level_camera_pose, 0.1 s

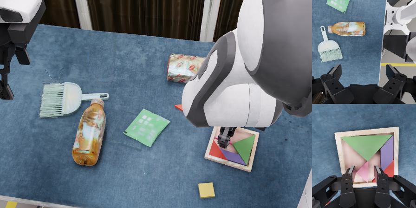R 181 796 501, 0 100 -1, -41 -1 -91, 37. L -264 524 458, 2 100 -4, -11 -4 -99, 85. Camera 820, 0 80 60, 100 0 0
R545699375500600499459499409037 L434631365502600496489496401085

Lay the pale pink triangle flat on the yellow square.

R545700377500600501459501409000
